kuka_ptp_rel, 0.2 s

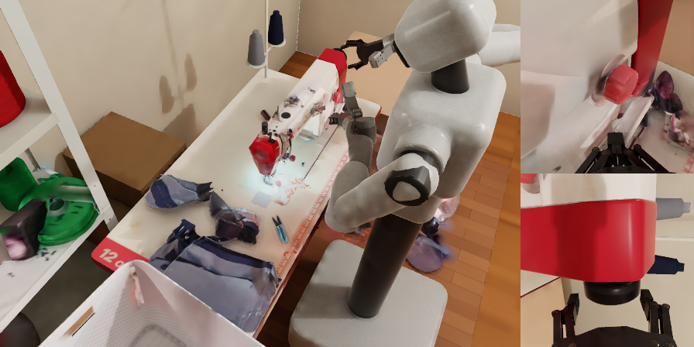R joints -70 53 53 -109 -18 -19 15, 360 -488 194, 85 17 -50, 50 -1 86, 71. L joints -24 -10 80 -77 -39 25 36, 320 -316 66, 58 -66 -48, -75 -66 1, 0. Camera 0 828 1080, 32 -57 -75, -88 -48 -1

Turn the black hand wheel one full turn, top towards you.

R: PTP_REL {A1 0.27, A2 3.93, A3 5.18, A4 -0.21, A5 6.79, A6 3.28, A7 14.44}
R: GRIP(72.4)
L: PTP_REL {A1 0.04, A2 -0.04, A3 0.04, A4 0.01, A5 0.02, A6 -0.01, A7 0.05}
